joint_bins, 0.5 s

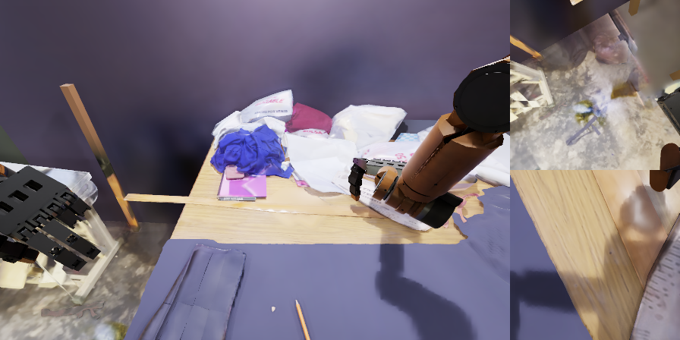R joints 16 86 86 91 59 -55 -18, 690 -423 44, -15 17 -97, -29 93 21, 150, tips -97 -48 166, -185 -206 112, -162 -231 107, -37 -90 43, -19 -109 35. L joints -71 -31 -138 95 -151 -109 -99, 397 471 139, 2 11 -99, 22 -97 -11, 101, tips -98 62 158, -140 167 148, -116 190 146, -37 90 42, -18 109 35. Torso joints 611. Base. Camera 92 0 601, 80 0 -60, -1 -100 0

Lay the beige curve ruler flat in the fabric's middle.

119 130 132 114 142 126 116 255 128 128 128 128 128 128 128 128 128 128 128 128 128 128 128 128 128 128 128 128 128 128 170 128 128 128 128 128 128 128 128 128 128 128 128 128 128 128 128 128 128 128
